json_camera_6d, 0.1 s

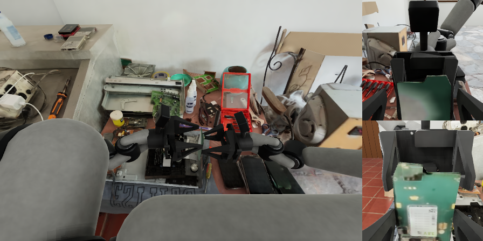R 68 69 482, -100 4 -4, -6 -72 69, 53. L 44 46 460, 100 -4 5, 6 73 -69, 67. Base. Camera 556, 1 -69 -72
{"right": {"position": [0.068, 0.069, 0.482], "rotation": [0.001, -0.693, -0.721, -0.061, -0.719, 0.692], "gripper": 0.053}, "left": {"position": [0.044, 0.046, 0.460], "rotation": [0.006, -0.687, -0.727, 0.064, 0.725, -0.685], "gripper": 0.067}, "base": [0.000, 0.000, 0.000]}

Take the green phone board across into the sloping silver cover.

{"right": {"position": [0.067, 0.068, 0.480], "rotation": [0.006, -0.695, -0.719, -0.061, -0.718, 0.693], "gripper": 0.046}, "left": {"position": [0.050, 0.045, 0.461], "rotation": [0.008, -0.687, -0.727, 0.066, 0.726, -0.685], "gripper": 0.067}, "base": [0.000, 0.000, 0.000]}
